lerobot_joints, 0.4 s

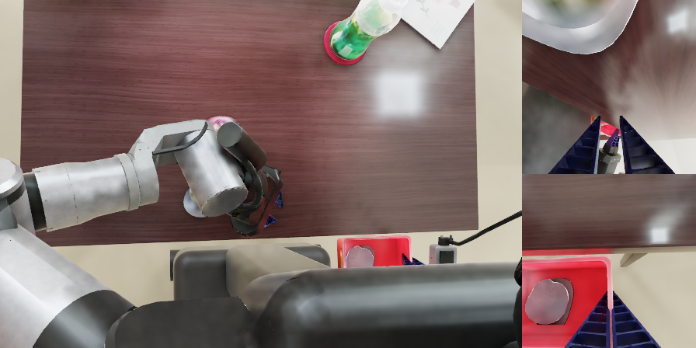R joints 61 -22 18 -114 6 13 -73, 19 -259 -31, 52 1 -85, 1 -100 0, 5. L joints -34 50 -74 -113 65 48 -36, 121 29 24, -23 -48 -85, 90 -44 0, 26. Camera 143 212 865, 6 -18 -98, -2 -98 18
{"right_j1.pos": 61.1, "right_j2.pos": -22.0, "right_j3.pos": 17.6, "right_j4.pos": -114.4, "right_j5.pos": 6.4, "right_j6.pos": 12.7, "right_j7.pos": -73.3, "right_grip.pos": 4, "left_j1.pos": -33.8, "left_j2.pos": 50.3, "left_j3.pos": -73.6, "left_j4.pos": -113.4, "left_j5.pos": 65.4, "left_j6.pos": 47.9, "left_j7.pos": -35.5, "left_grip.pos": 25}

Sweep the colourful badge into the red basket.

{"right_j1.pos": 61.1, "right_j2.pos": -22.0, "right_j3.pos": 17.6, "right_j4.pos": -114.4, "right_j5.pos": 6.4, "right_j6.pos": 12.7, "right_j7.pos": -73.3, "right_grip.pos": 0, "left_j1.pos": -31.5, "left_j2.pos": 55.4, "left_j3.pos": -72.3, "left_j4.pos": -114.7, "left_j5.pos": 67.4, "left_j6.pos": 44.6, "left_j7.pos": -34.4, "left_grip.pos": 26}
